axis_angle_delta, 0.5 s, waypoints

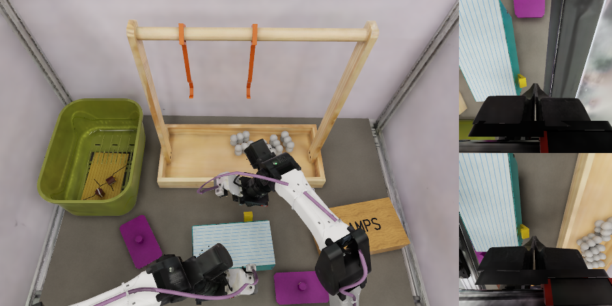R 365 -63 135, -5 46 -89, 100 8 -1, 0. L 125 24 141, 0 -49 -87, -100 -5 2, 0. Camera 4 -2 1050, 50 0 -86, 1 -100 1

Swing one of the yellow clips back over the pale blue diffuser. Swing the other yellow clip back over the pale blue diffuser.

right position: 0.0 0.0 0.0
left position: 0.8 0.0 -0.5; rotation: 0.49 -0.50 0.71 3.0
